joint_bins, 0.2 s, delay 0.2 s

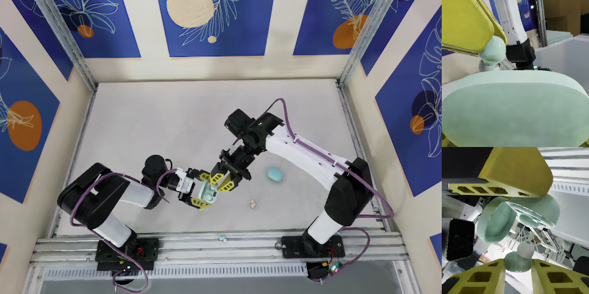R joints 43 93 82 -71 -55 64, 131 6 231, -50 66 -56, -43 -75 -50, 20. L joints -33 92 17 75 78 12, 131 23 168, -35 -94 -1, -92 34 -21, 58. Camera -179 -9 961, 52 0 -86, -2 -100 -1

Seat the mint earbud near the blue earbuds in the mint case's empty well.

128 130 126 131 128 128 42 128 128 128 128 128 128 49
